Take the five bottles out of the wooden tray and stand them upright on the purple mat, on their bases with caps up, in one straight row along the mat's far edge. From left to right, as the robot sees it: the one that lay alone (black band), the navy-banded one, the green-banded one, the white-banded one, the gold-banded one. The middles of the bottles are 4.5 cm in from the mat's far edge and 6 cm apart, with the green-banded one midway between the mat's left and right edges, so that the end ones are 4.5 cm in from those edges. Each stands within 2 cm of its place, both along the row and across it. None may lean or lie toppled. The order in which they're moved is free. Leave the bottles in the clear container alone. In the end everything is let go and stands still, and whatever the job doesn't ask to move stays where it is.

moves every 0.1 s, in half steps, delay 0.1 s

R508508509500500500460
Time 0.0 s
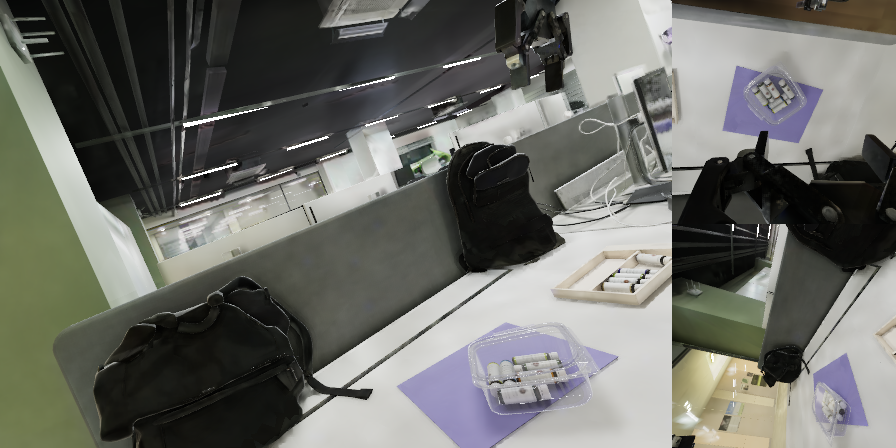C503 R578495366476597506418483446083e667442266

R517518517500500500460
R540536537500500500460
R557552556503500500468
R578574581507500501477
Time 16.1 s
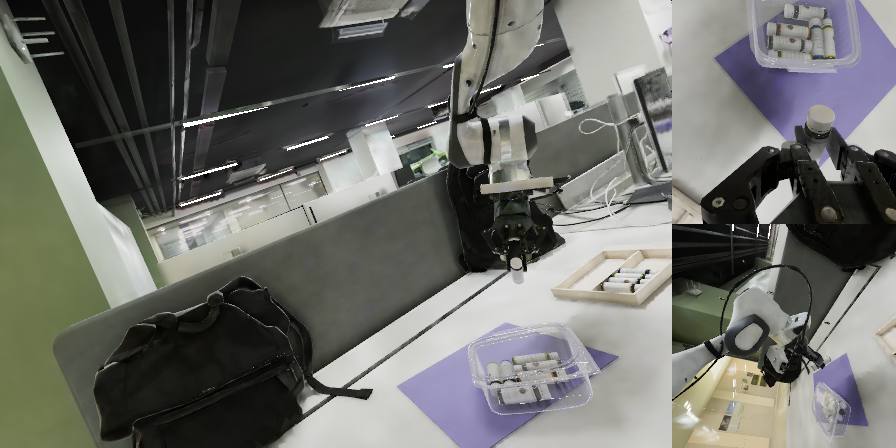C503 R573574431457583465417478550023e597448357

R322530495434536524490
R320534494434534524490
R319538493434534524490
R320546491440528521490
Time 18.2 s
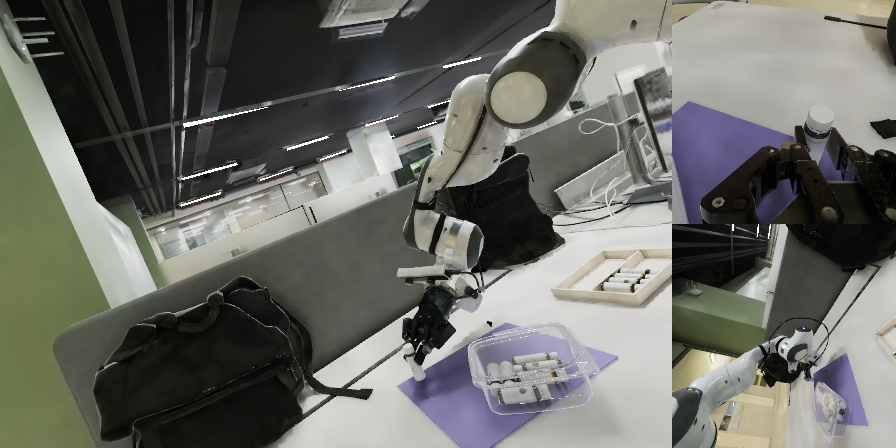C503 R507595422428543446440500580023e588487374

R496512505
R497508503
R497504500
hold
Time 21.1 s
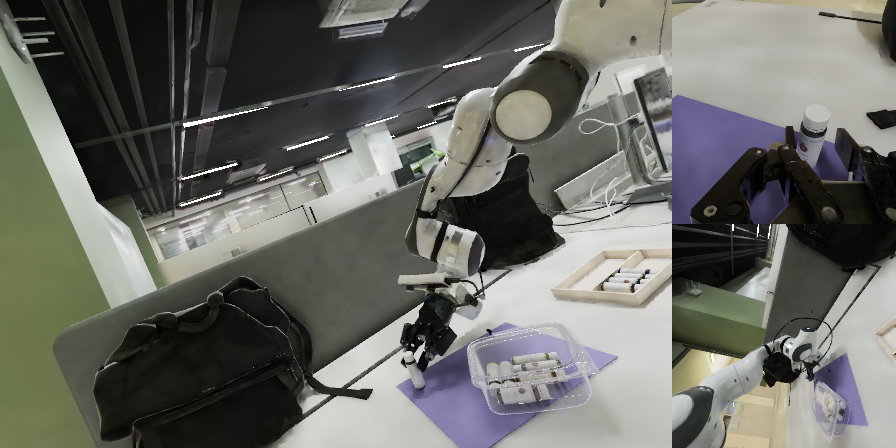C503 R506598426427542447441499581040e589491376

R604412530504494498500
R639404522508490496500
R667416509522480492500
R680430496534472489500
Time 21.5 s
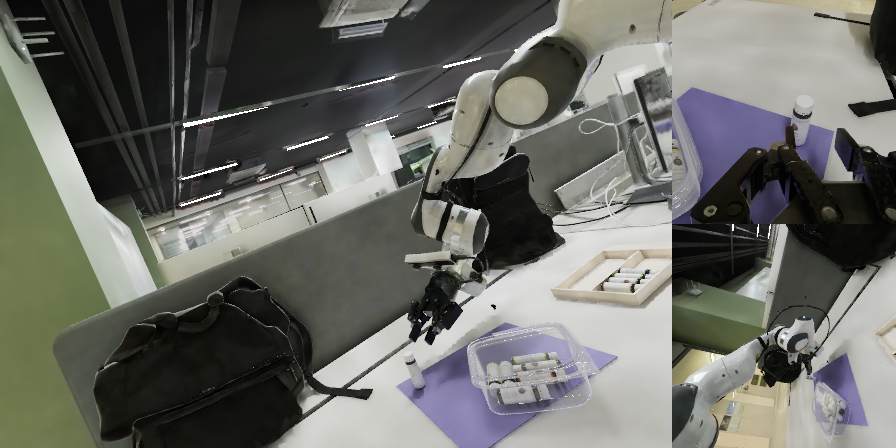C503 R521589434429547448440496580040e593483377

R677448484547462486500
R668458473554458484500
R659472471559456484500e513374436
R655482473563456482500e512376428
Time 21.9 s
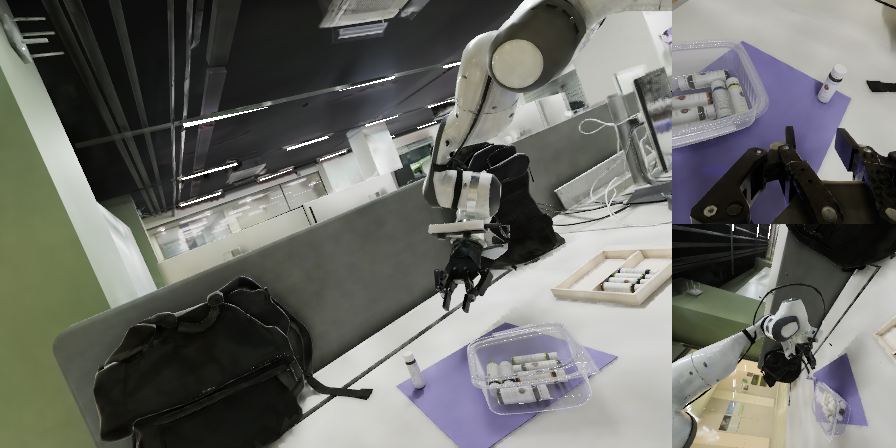C503 R544584437440562450428485567040e596471374

R655486473563456482500
R658488476563454482500
R660488477563454482500
R660490477563454482500
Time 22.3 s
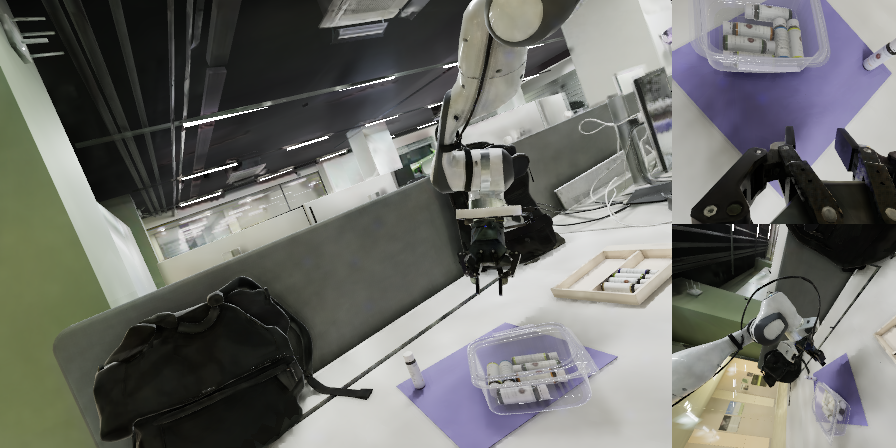C503 R565584439456582463414475544040e597458367

R657492477563454482500
R657492477562454483500
R656494479562452483500
R655494483562452483500
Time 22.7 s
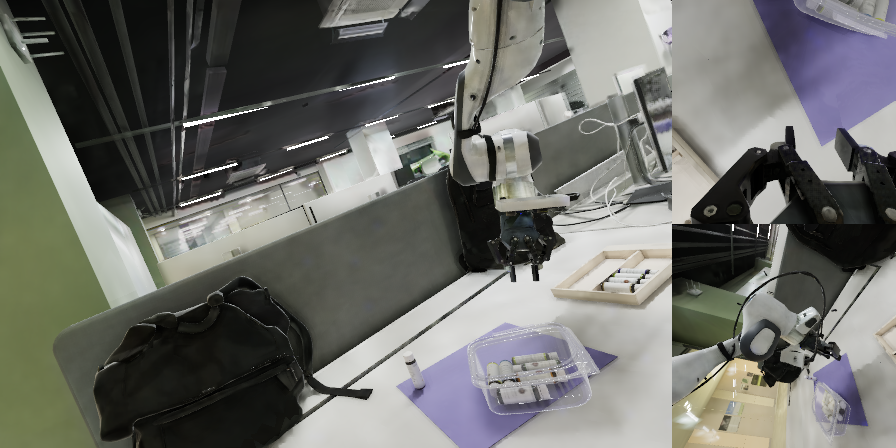C503 R588585441471594485405474517040e600448359

R652496486562452483500e564440465
R647498490562452483500e569450481
R634500493558456485500
R604498492543464488500
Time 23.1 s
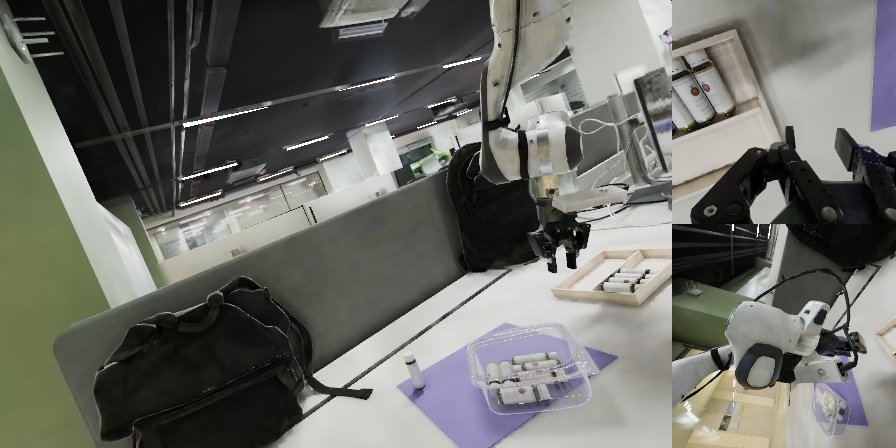C503 R611587442481598511402482490040e605442356

R591496499539468490500
R573494502533472491500
R586504511533472491500
R572504509525478492500
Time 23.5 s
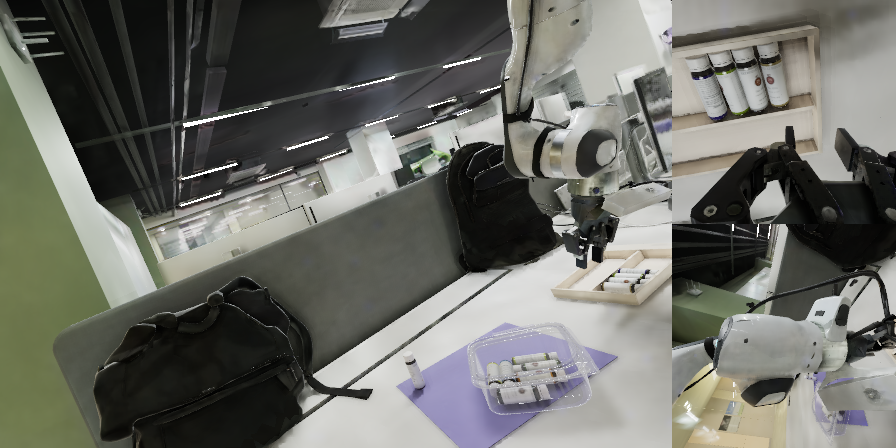C503 R625589442484595527404491475040e612441359

R596520518526478490500
R599536523522480492500
R601554530518482494500
R588562535511486496500
